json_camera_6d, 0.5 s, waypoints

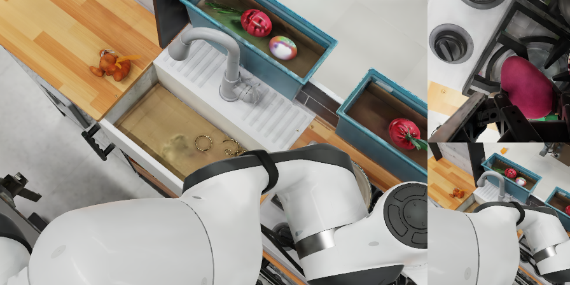R 300 178 806, 26 30 92, 15 -95 27, 47. Camera 984, 0 -30 -95
{"arm": {"position": [0.300, 0.178, 0.806], "rotation": [-0.955, -0.069, 0.289, 0.151, -0.950, 0.272], "gripper": 0.047}}

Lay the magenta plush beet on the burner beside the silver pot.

{"arm": {"position": [0.300, 0.178, 0.805], "rotation": [-0.954, -0.075, 0.289, 0.157, -0.950, 0.270], "gripper": 0.066}}
